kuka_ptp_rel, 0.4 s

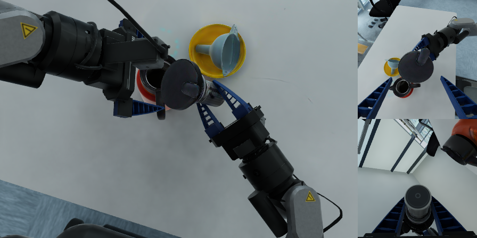R joints -7 -34 14 -102 47 -35 129, 423 -51 284, 57 81 14, -57 51 -64, 47. L joints 36 147 47 -112 -8 -30 -26, 392 40 382, 21 -68 -70, -96 -29 0, 101. Camera 198 -64 1104, 19 6 -98, 32 -95 0

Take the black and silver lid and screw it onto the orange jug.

R: PTP_REL {A1 0.14, A2 0.35, A3 -0.46, A4 0.01, A5 0.89, A6 -0.33, A7 0.60}
R: GRIP(29.6)
L: PTP_REL {A1 0.86, A2 0.67, A3 0.53, A4 -0.04, A5 0.14, A6 0.95, A7 0.11}
